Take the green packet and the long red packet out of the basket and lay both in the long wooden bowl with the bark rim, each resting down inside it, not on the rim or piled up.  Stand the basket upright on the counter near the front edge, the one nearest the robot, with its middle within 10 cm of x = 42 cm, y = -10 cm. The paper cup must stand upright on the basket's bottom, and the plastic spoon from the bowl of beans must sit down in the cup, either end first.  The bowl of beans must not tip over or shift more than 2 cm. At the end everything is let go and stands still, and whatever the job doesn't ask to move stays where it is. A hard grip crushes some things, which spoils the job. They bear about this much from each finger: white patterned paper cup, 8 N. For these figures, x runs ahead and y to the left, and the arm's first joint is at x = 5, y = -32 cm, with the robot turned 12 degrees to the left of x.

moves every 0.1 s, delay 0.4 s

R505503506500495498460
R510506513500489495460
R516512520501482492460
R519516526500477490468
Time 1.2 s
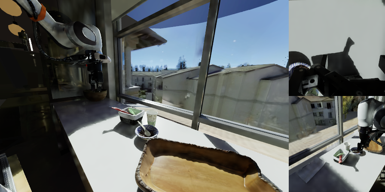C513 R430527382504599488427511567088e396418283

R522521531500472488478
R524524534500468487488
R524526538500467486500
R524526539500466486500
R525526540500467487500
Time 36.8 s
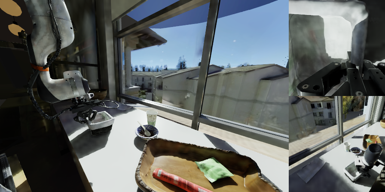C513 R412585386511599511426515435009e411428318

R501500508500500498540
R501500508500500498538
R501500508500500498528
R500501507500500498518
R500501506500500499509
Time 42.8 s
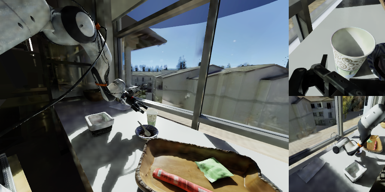C513 R507572416583549474470500405088e427460347

R532505497500497498500
R532500496500497498500
R522498498500497498500
R513497499
R504496500500499498500
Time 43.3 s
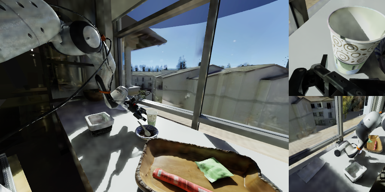C513 R514583413583549473470499405088e430467350

R499494499500500497500
R499494499500500497495
R499494499500500497495
R499494499500500497495
R499494499
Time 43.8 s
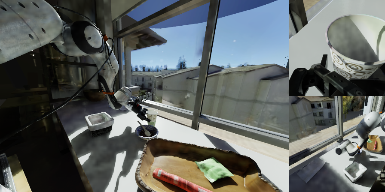C513 R518583412583549473470499405088e433468349

R499494499
R499495499
R500496499
R501497499
R501498498
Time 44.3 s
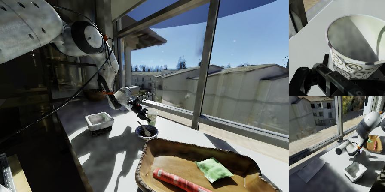C513 R518583412583548473469499405083e432468350

R501499498
hold
hold
hold
hold
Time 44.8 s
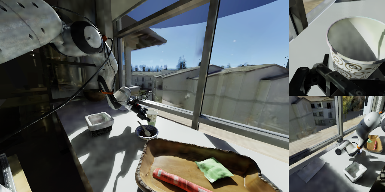C513 R518582412584547473469500405083e431468350

hold
hold
hold
hold
hold
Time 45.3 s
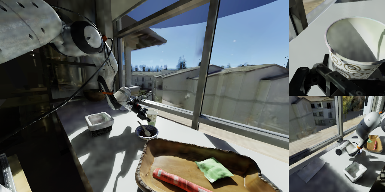C513 R518582412584546473469500405083e431468350

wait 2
R498494498500499503500
R497487495500499505500
R498476493499500504500
R499468491498501503500
R499456491497501502500
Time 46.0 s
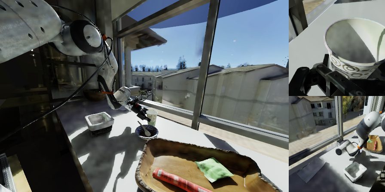C513 R518581411584547473470500405083e431466349

R498447490497501502500
R492433488497502502500
R487422487497502503500
R463432485499503502500
R441446482501503501500
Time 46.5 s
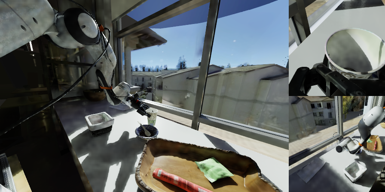C513 R518569411585546474471500404083e429458345

R421470480
R411487479
R409497478
R411500478499503500500
R414499479499503500500
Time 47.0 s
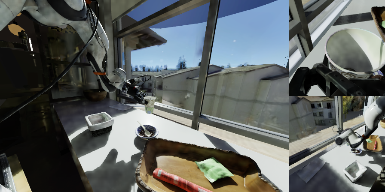C513 R503545409585547474470502405083e421443335

R415498481499503500500
R416497482499503501500
R416496483499503501500
R416497486499504500500
R415499489498504500500
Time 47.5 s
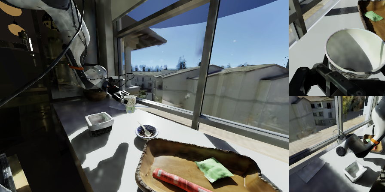C513 R471546404585546474470502405083e411436331

R420509490498504500500
R425518492498504500500
R450537500500502501500
R472552509501500501500
R490559510
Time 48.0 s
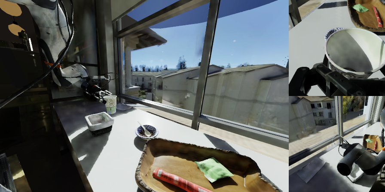C513 R438545399585546474470502405083e401435331

R499560512
R501553512
R501546512
R500537512500501502500
R499531512
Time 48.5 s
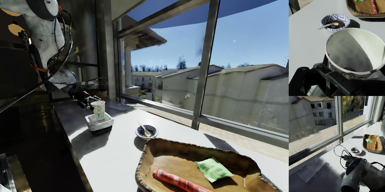C513 R425560397586546477472503404083e397440337

R499521510
R499513509499502502500
R499507506498502502500
R499504504497502502500
R499504504497502502505
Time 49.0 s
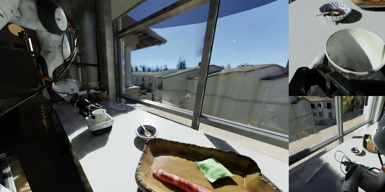C513 R426572397586546477472503404083e397447343

R499504504497502502505
R499504504497502502500
R499504504497502502500
R499504504498503502500
R500504503498503502500
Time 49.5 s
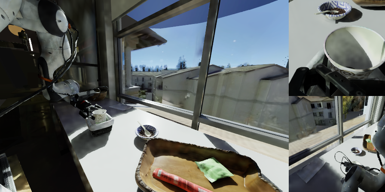C513 R426572397586546476472503404088e397448344

R500503501
hold
hold
hold
R499498499
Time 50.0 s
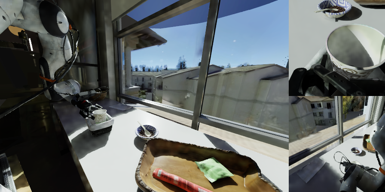C513 R426573398584548474470501405088e397449345

R499498500
R499498500
R499498500
R499498500
R499498500
R499498500
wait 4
R487493501499501499500
R473488502498502499500
R460480505501503505500
R453474508505503511500
R477458508510507516460
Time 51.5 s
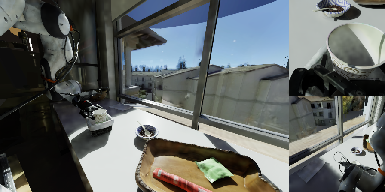C513 R425573398584547473469500405088e397449345

R504442508514511519460
R544454508515514521460
R573471505515514521466
R590490502514515520476
R594502500513515519487
